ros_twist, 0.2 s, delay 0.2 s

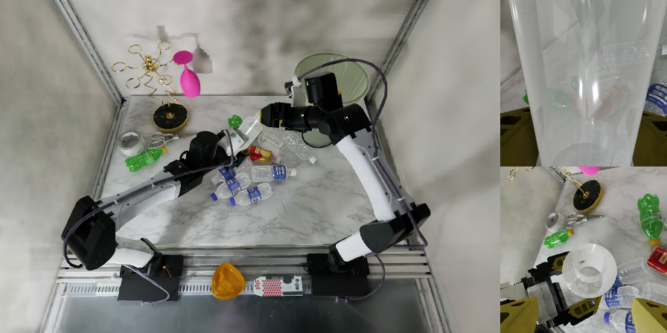R 332 -73 366, 45 67 -58, 35 -74 -58, 62. L 339 17 235, 70 -60 -39, -71 -66 -26, 57. Camera -166 -6 965, 50 -1 -87, -1 -100 1

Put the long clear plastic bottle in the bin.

right_twist: {linear: {x: 0.015, y: 0.032, z: -0.020}, angular: {x: 0.02, y: 0.01, z: 0.01}}
right_gripper: {position: 0.062}
left_twist: {linear: {x: 0.000, y: 0.000, z: 0.000}, angular: {x: 0.00, y: 0.00, z: 0.00}}
left_gripper: {position: 0.047}
